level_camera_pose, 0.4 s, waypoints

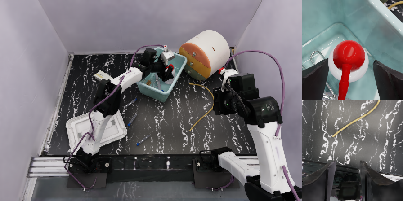R 267 654 353, -9 78 62, 98 -3 18, 38. L 96 845 685, 84 42 34, 40 -6 -92, 67. Camera 949, -1 86 50, 100 1 0
R567663338491578562598497518038 L524711421584542534540494408067

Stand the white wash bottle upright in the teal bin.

R554671342486578561588483543039 L523704420584542534540494409068
